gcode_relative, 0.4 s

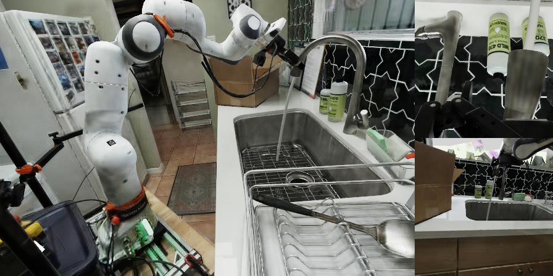R 772 -217 270, 47 -52 -71, 72 69 -3, 88. Camera -111 -633 438, 56 71 -43, 73 -67 -16

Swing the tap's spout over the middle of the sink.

G91 G1 X-19.8 Y-13.6 Z-1.0 A0.1 B-0.1 C0.6 S88.0
